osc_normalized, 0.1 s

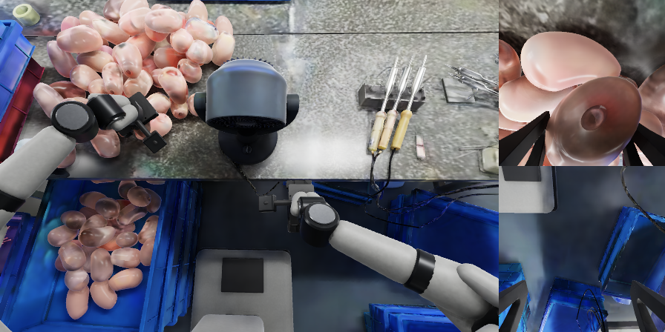R 312 -179 9, 2 0 -100, 100 1 2, 89. L 537 265 118, 32 24 -92, -66 75 -4, 57. Camera 201 -62 705, 33 3 -94, 2 -100 -2

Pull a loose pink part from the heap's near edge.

[0.000, 0.000, 0.000, 0.000, 0.000, 0.000, -0.98, -0.069, -0.053, -0.007, -0.007, -0.019, 0.104, 0.07]
